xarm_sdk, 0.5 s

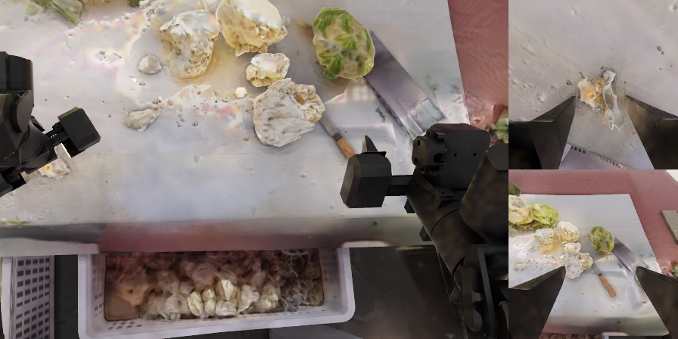R 351 -229 296, 79 0 -61, 0 -100 1, 86. L 403 265 26, 6 2 -100, 52 -85 1, 60. Camera 204 31 779, 23 -15 -96, -5 -99 14
right.set_servo_cartesian([350.7, -229.4, 295.6, 179.0, -52.1, 1.0])
right.set_gripper_position(850)
left.set_servo_cartesian([402.8, 265.1, 26.5, 179.3, -3.3, 31.6])
left.set_gripper_position(596)

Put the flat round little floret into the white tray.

right.set_servo_cartesian([350.7, -229.6, 295.7, 178.9, -52.1, 1.1])
left.set_servo_cartesian([402.1, 265.7, 44.7, 179.4, -3.6, 31.7])
left.set_gripper_position(592)
